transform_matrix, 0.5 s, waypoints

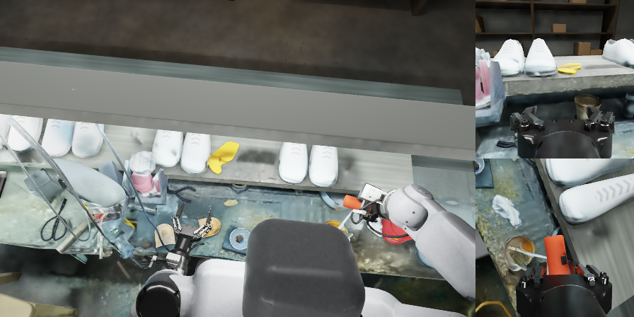R 328 -311 283, 28 5 -96, 91 -32 25, 38. L 302 204 174, 96 -15 -25, -15 -99 1, 88. Camera -17 56 1360, 39 2 -92, 10 -99 2
right matrix: 0.296 0.915 0.276 0.328 0.946 -0.321 0.051 -0.311 0.135 0.246 -0.960 0.283; gripper: 0.038
left matrix: 0.249 -0.152 0.956 0.302 -0.029 -0.988 -0.150 0.204 0.968 0.009 -0.250 0.174; gripper: 0.088

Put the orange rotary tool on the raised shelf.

right matrix: 0.464 0.842 0.275 0.459 0.877 -0.480 -0.009 -0.362 0.125 0.246 -0.961 0.262; gripper: 0.023
